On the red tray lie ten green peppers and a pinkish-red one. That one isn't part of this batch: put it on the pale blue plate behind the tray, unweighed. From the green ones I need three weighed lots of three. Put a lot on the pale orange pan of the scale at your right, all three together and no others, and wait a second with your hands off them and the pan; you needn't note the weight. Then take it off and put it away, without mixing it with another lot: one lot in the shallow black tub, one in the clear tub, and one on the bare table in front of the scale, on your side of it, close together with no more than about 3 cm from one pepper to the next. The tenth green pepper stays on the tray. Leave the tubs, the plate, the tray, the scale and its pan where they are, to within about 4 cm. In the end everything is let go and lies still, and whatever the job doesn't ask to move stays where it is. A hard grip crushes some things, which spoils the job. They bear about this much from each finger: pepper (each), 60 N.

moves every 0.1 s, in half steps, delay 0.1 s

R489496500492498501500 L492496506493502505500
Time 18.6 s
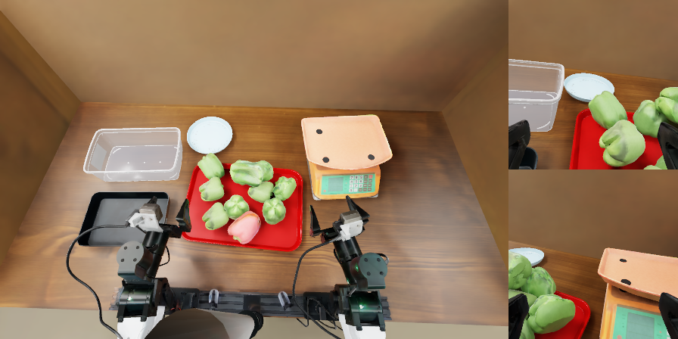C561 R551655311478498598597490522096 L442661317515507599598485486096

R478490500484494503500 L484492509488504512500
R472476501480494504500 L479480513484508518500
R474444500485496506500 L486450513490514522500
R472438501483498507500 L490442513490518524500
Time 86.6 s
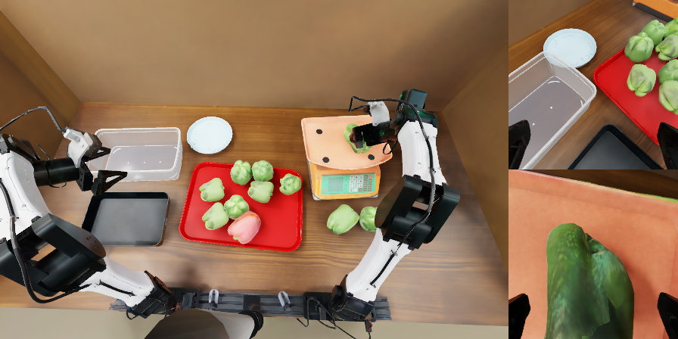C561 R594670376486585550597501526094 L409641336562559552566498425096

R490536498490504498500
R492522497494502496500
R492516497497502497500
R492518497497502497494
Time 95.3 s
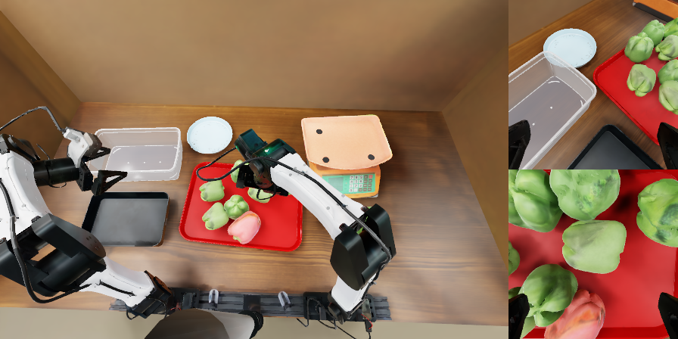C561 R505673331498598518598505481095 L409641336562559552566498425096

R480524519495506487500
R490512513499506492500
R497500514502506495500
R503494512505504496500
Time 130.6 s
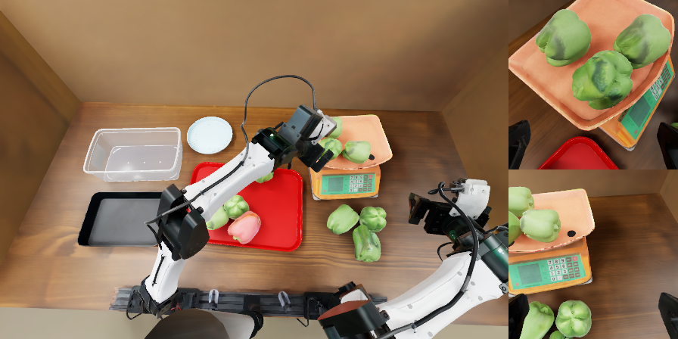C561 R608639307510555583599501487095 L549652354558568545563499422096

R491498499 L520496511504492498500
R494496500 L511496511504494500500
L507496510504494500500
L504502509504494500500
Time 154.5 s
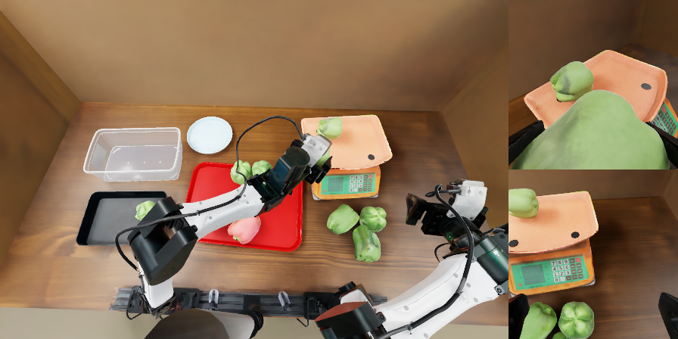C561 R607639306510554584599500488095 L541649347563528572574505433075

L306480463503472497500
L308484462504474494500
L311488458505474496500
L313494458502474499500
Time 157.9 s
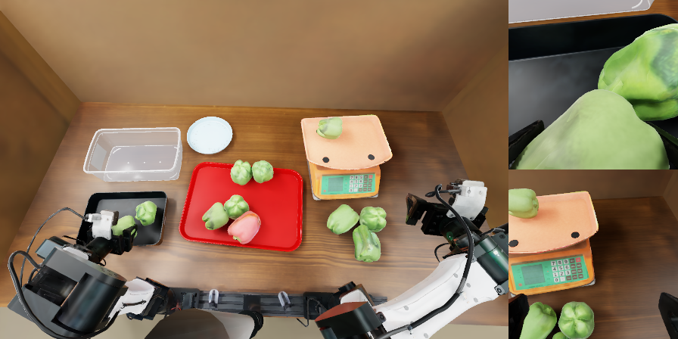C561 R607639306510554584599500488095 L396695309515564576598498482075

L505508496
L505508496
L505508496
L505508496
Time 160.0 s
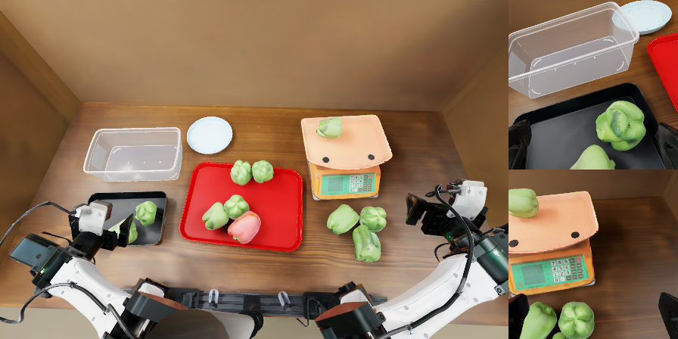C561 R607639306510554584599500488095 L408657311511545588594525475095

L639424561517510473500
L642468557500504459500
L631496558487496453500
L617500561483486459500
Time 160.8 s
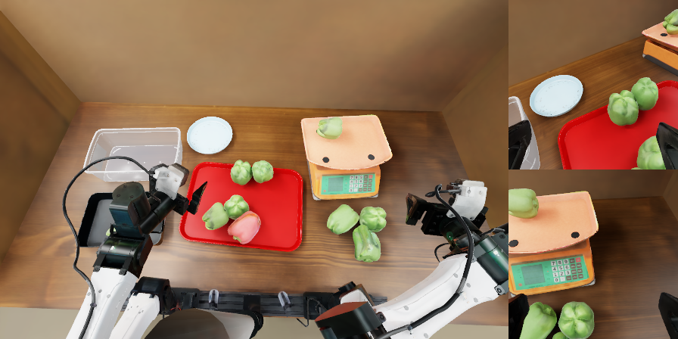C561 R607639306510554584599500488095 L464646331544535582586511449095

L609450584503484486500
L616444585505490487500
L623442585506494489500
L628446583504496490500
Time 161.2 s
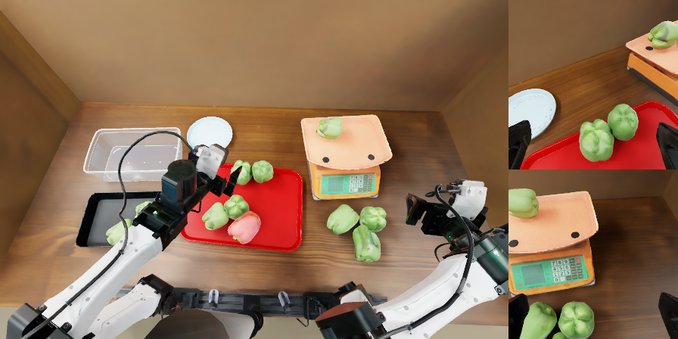C561 R607639306510554584599500488095 L488644343548535580584507447095

L633446583504500490500
L637444583504502490500
L639446582507504491500
L643450581507506491500
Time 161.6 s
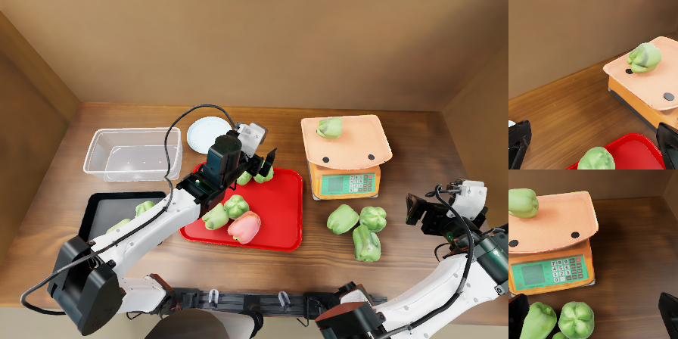C561 R607639306510554584599500488095 L513639355554534577581505441095

L637466577503508492500
L631480573501508493500
L616498564500508494500
L606510555498508496500
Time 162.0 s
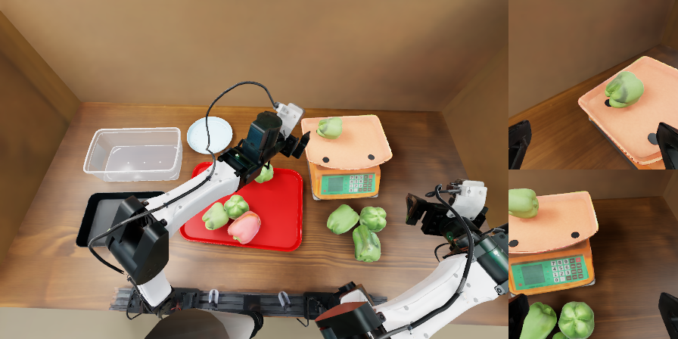C561 R607639306510554584599500488095 L535638366559532574577504436095

L591526546495508498500
L582536539495508498500
L570540531495508498500
L562542528495508498500
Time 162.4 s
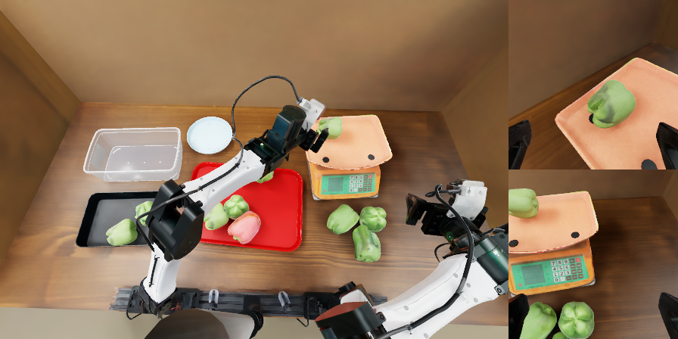C561 R607639306510554584599500488095 L549646372562536570573504432095

L551536522494508496500
L544530516496508495500
L528514510498504494500
L518502507
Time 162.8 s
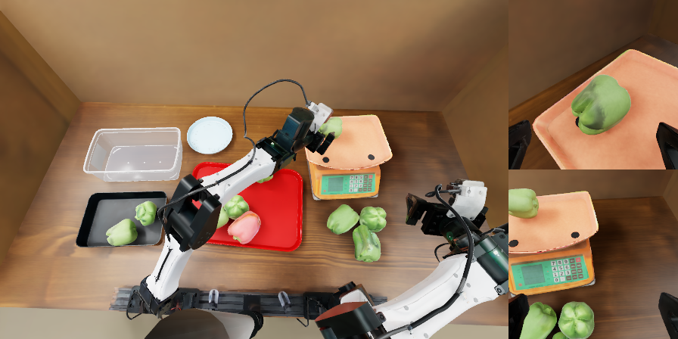C561 R607639306510554584599500488095 L554653374565539566570502429095

L514490507
L510488509
L510486509
L510488509
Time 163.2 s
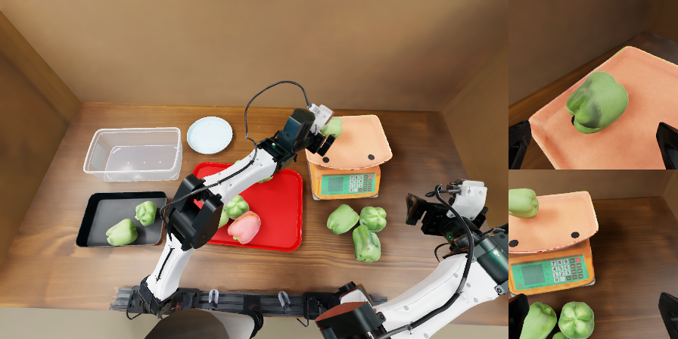C561 R607639306510554584599500488095 L555653374565538565570501429095

L508492508
L504498505
L502502504
hold
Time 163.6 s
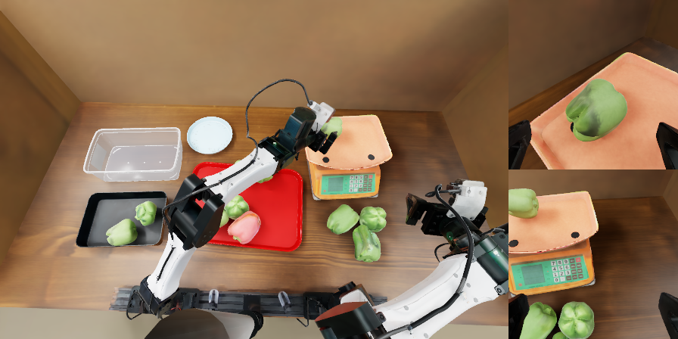C561 R607639306510554584599500488095 L556652375566537566571500429095

hold
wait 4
L513508510
L525516522504500498500
L530530524504500498500
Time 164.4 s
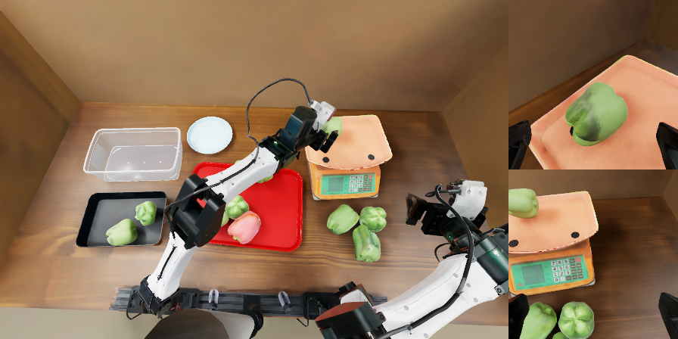C561 R607639306510554584599500488095 L558652377567535566571500429095

L529540522504500498500
L529540522504500498500
L530534524505500496500
L528530525507500495500
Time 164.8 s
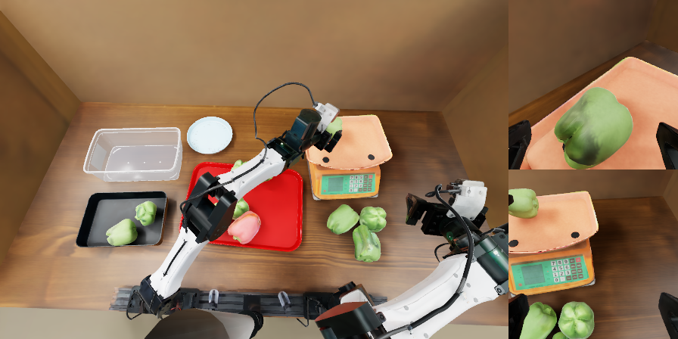C561 R607639306510554584599500488095 L564658381568532567570500429095

L525532524505500496500
L519532520
L516528517
L514520513
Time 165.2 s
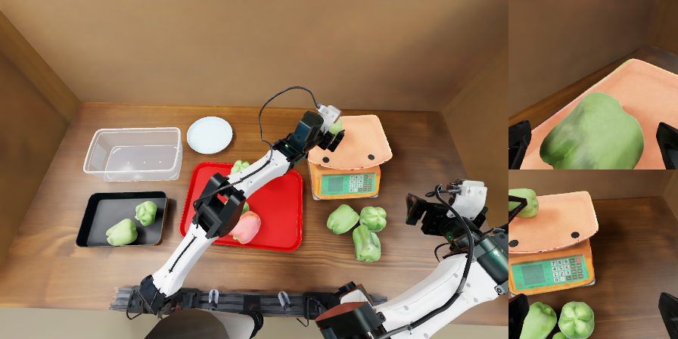C561 R607639306510554584599500488095 L567663385568528567570500429095

L512516512
L511520511
L510524509
L508528509
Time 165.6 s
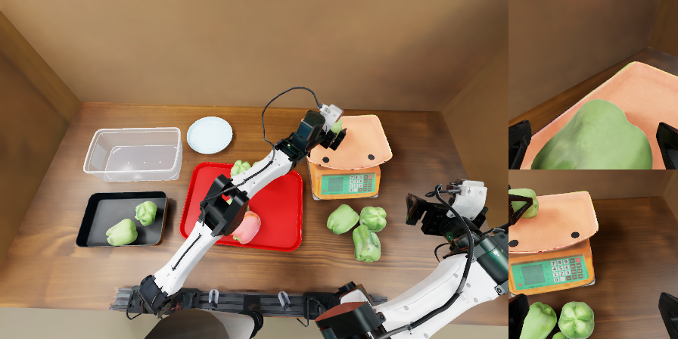C561 R607639306510554584599500488095 L570664387568527568570500429095

L508528508
L508526508
L508524508
L506520504
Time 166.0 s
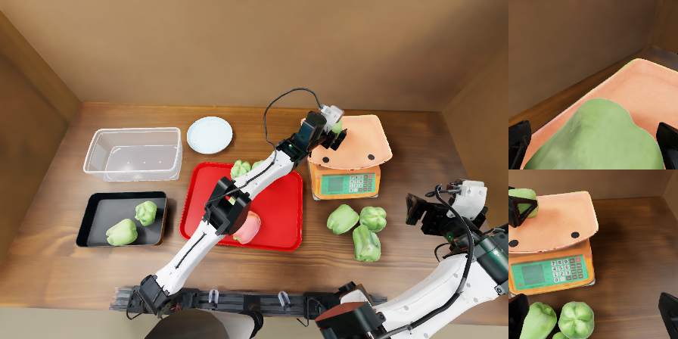C561 R607639306510554584599500488095 L571667389568527568570500429095

L503516501
L499512498
L499508498
L499508498
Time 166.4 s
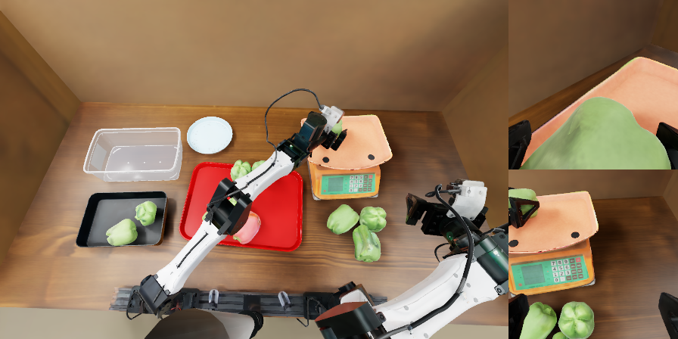C561 R607639306510554584599500488095 L572668389568527568570500429095

L499508498
L499508498
L500504500
L500506500
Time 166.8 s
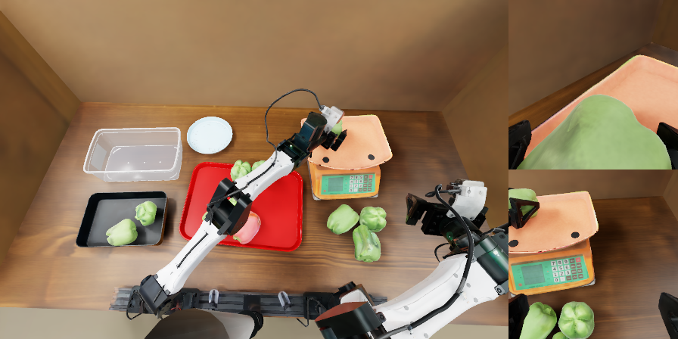C561 R607639306510554584599500488095 L571669389568528568570500429095

hold
hold
hold
L500502500500500500494
L500500500500500500494
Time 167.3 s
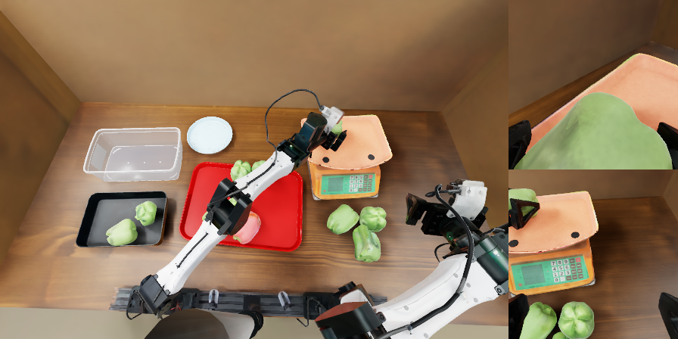C561 R607639306510554584599500488095 L571669389568529567570500429093

L500500500500500500488
L500500500500500500488
L500500500500500500488
L500500500500500500488
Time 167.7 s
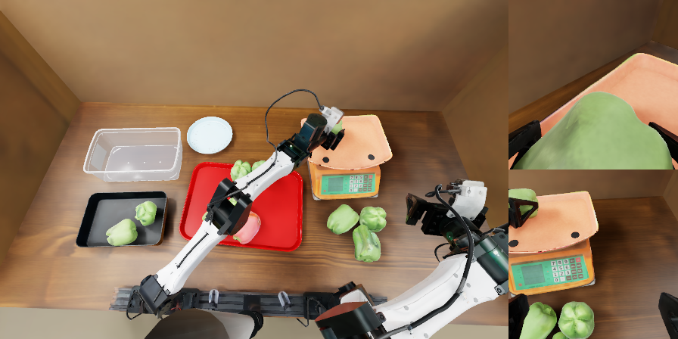C561 R607639306510554584599500488095 L572669389568529567570500429077

L498500501500500500488
L498500501500500500488
L498500501500500500494
L498500501500500500494
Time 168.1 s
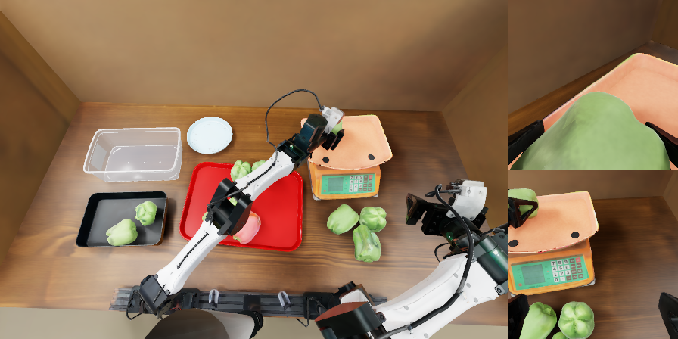C561 R607639306510554584599500488095 L572669389568529567570500429075

L496478500505500496494
L493458499508500492504
L490418496512498488500
L484380494517498484500
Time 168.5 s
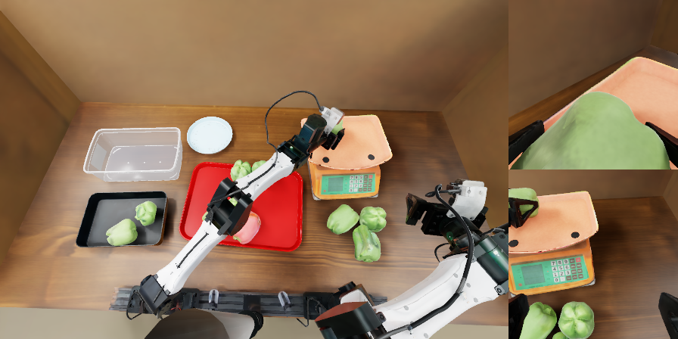C561 R607639306510554584599500488095 L572669389569525568570500429075

L472342490520490481500
L460306487521484478500
L445298484521482478500
L438306481521482478500
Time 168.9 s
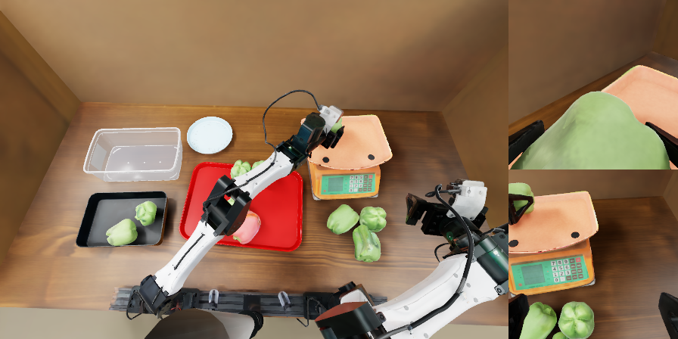C561 R607639306510554584599500488095 L569659388567520572573501432075

L427344477515482483500
L420386475510482487500
L404418473505482491500
L391430472505480491500
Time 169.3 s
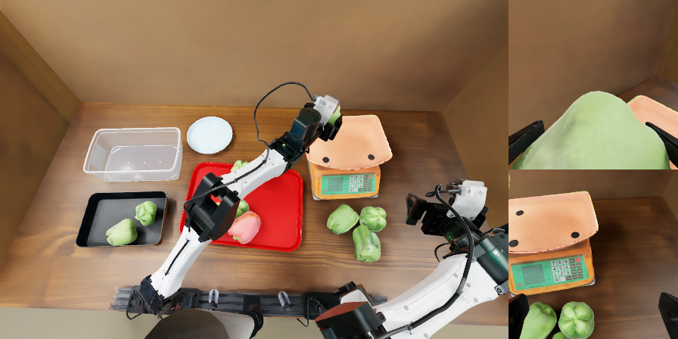C561 R607639306510554584599500488095 L560648384563515577577500437075

L368436465503478492500
L344436466505472491500
L316442465505468491500
L303450462503464492500
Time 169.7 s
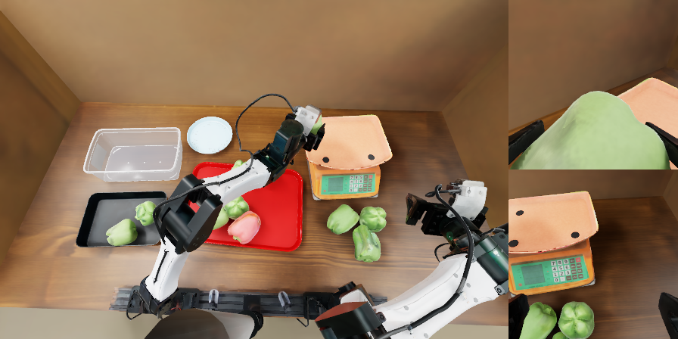C561 R607639306510554584599500488095 L541649376555517582583500444075

L297462456501464493500
L298468453503464492500
L299472451504464494500
L300478448504464494500
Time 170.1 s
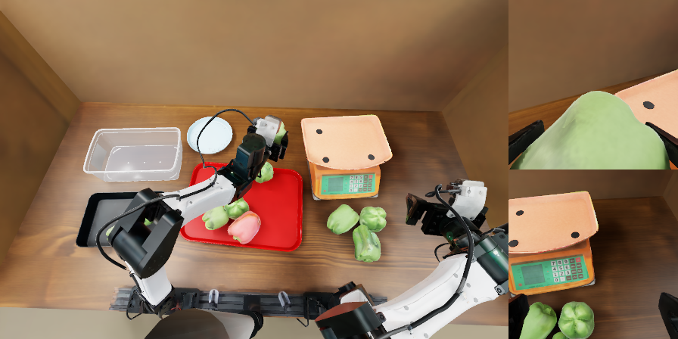C561 R607639306510554584599500488095 L510651368540521589591500459075

L302482447505466496500
L303486445505466496500
L306490443503468497500
L312494441502468499500
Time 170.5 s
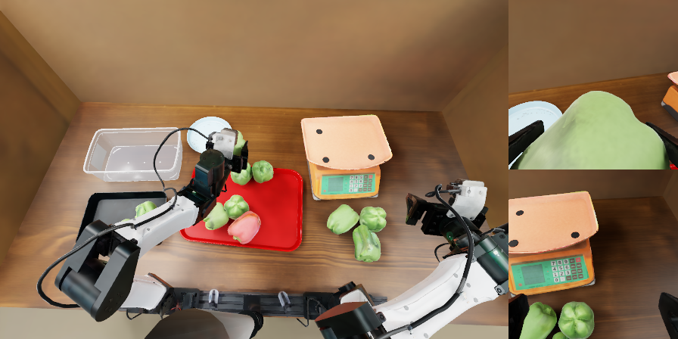C561 R607639306510554584599500488095 L478653360523523595597500476075

L318500440498472501500
L324506438497474503500
L327508436496476506500
L334508436497480508500
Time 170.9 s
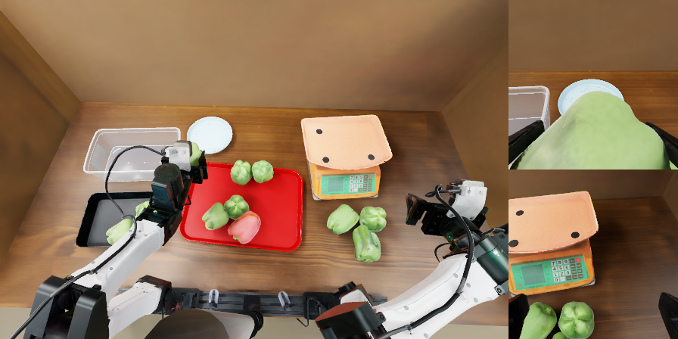C561 R607639306510554584599500488095 L446656351503528596600501497075

L338510436495482509500
L343514436493484509500
L348516438492486512500
L352516439492488512500
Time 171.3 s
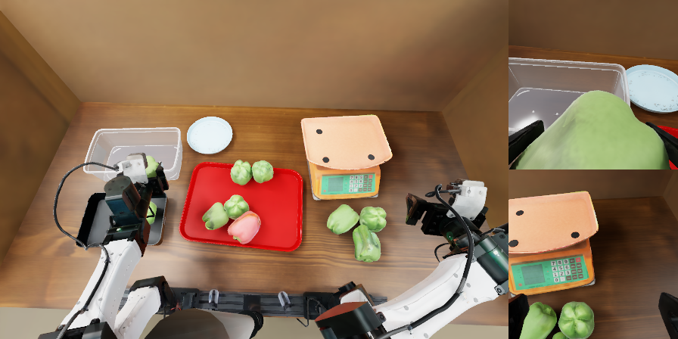C561 R607639306510554584599500488095 L414659341483535592599503517075

L357526439489490509500
L359534444485492506500
L374562458480494500500
L384570473480494498500
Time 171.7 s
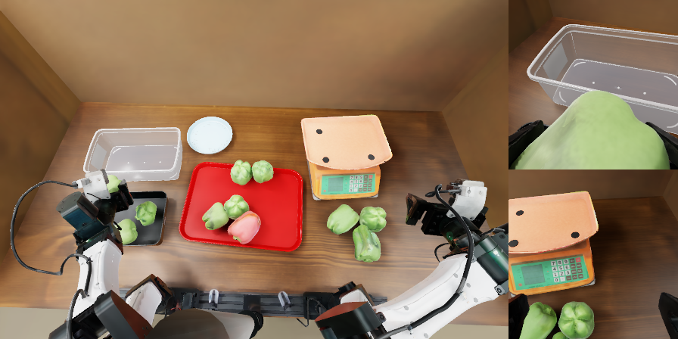C561 R607639306510554584599500488095 L387671330471547583595504531075

L434580482481498495500
L470582485482498493500
L489564494489502494500
L488558498489500494500
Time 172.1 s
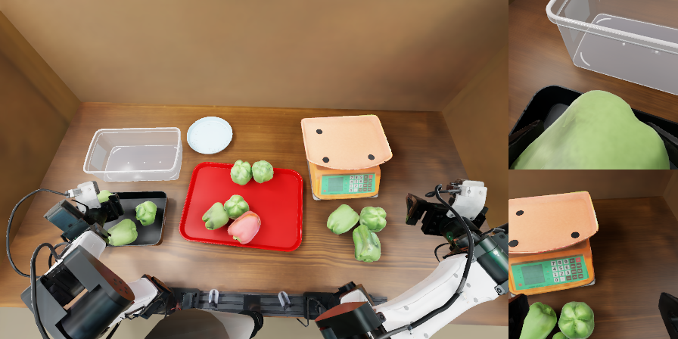C561 R607639306510554584599500488095 L379687327474560575594500533075

L490546496492500497500
L488532497493500499500
L487516499
L485510500499500503500
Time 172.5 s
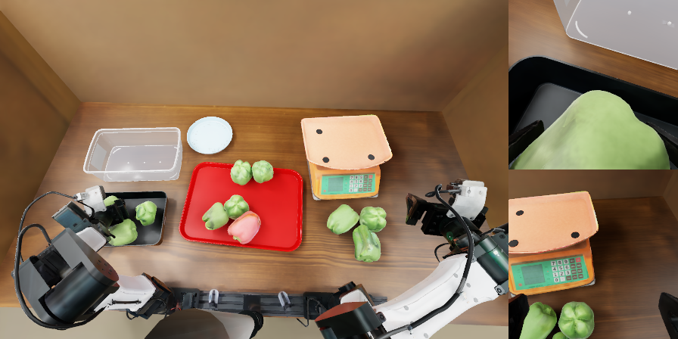C561 R607639306510554584599500488095 L379695327477565572594497533075

L490510496
L492510492
L493510490
L493510490
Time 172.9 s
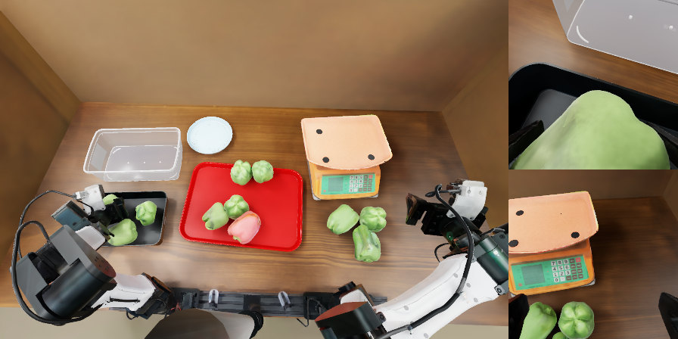C561 R607639306510554584599500488095 L379695328477565573595497532075

L493510490
L495510489
L495508489
L498508490
L496508491
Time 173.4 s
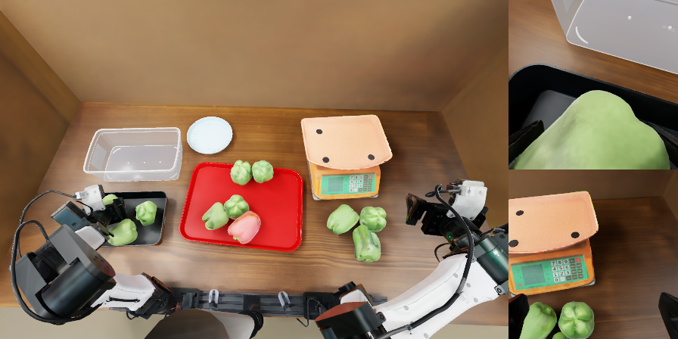C561 R607639306510554584599500488095 L379695328478564573595497531075

L498508490
L496508491
L496508491
L497508493
L497508493
L497506493
L497506493
L497506493
L497506493
L500506494
L500506494
L500506494
L500506494
L500506494
L500506494
L500506494496498502519
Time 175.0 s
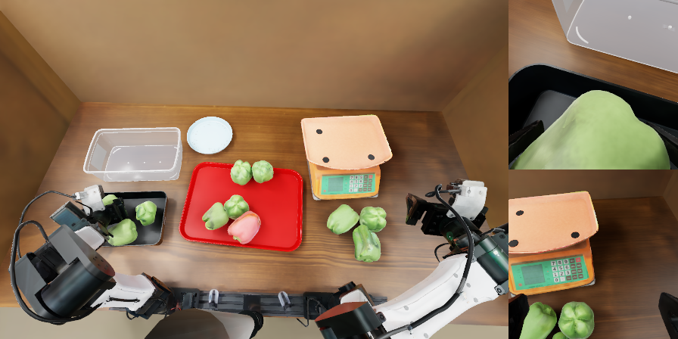C561 R607639306510554584599500488095 L378696328478564573595497531075

L500506494496498502519
L504498500500500500512
L514490513506508498500
L516490513506508498500
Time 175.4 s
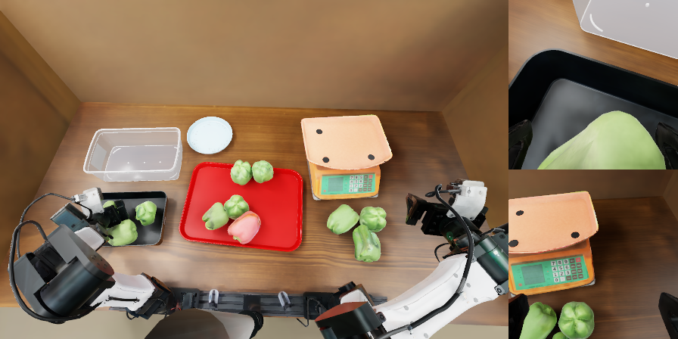C561 R607639306510554584599500488095 L376698325473567569593500536093

L514490513506508498500
R474502500496492500500 L518468506510506502500
R451504501493484499500 L520446500513506505500
R415502504489472494500 L519406499523506512500
R394500506486462487500 L510372502530506520500
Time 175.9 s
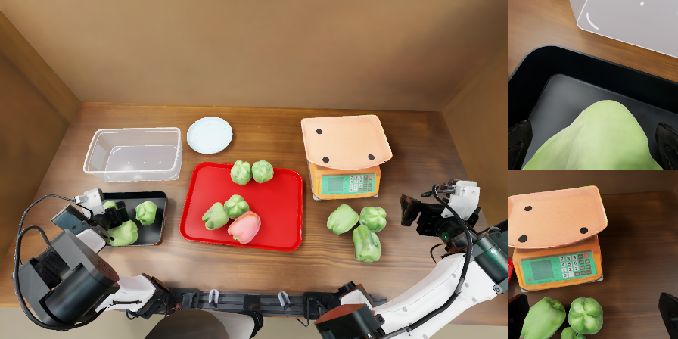C561 R600640307502557582600504495095 L379694323473566570594501535093

R369500508481454482500 L513344514531528517500
R356502509480448478500 L517336519526548511500
R350502509481446475500 L528318540529572512500
R353502508481450475500 L542292558537590517500
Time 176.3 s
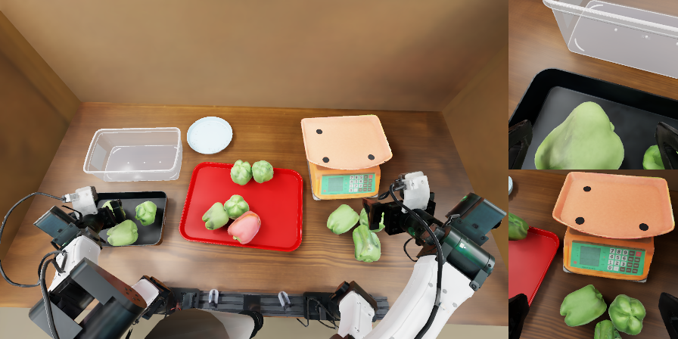C561 R573641309479565573596498529095 L383677322486563577598497521093

R355502507479454476500 L558292565545598518500
R360504507478460479500 L559300566548598516500
R363504510479464476500 L554328562549588514500
R365506514481466475500 L551344559551578513500
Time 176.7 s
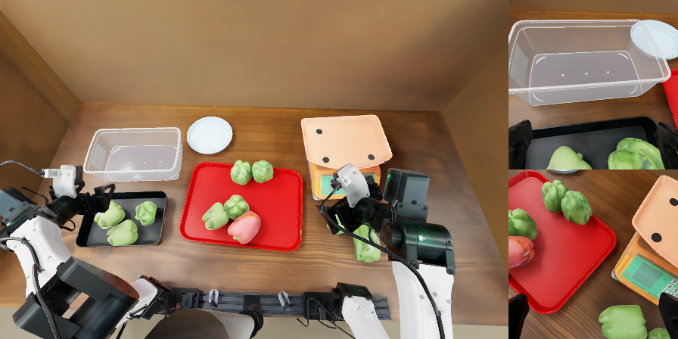C561 R543642309462575554577493564095 L391652329524553581597492477093

R364506518485464474500 L553364554551568513500
R363504521488464472500 L557376552548562510500
R362516522489460470500 L566404553543558504500
R359526521490458467500 L573428554539556499500
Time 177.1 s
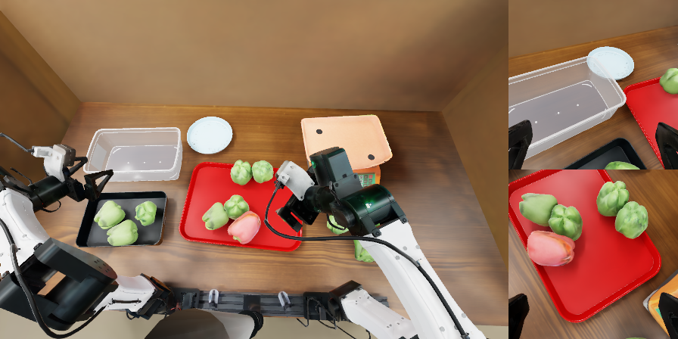C561 R516645311459585533553493584095 L400638335550542576585494447093

R360546522489454463500 L571466544533548495500
R360560524489450459500 L564490534526542494500
R376574524491448458500 L538486523523526497500
R388580523494448459500 L516474522525514502500
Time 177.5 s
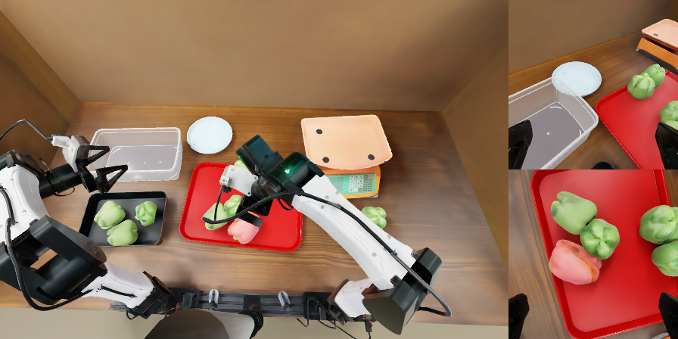C561 R491656313471595511526496596095 L411641339569535563570490429093

R415570521498454464500 L501462517523506503500
R430560519500458470500 L502460514520502500500
R448546516502464475500 L501462517517502499500
R454538515502470480500 L500466515514502498500
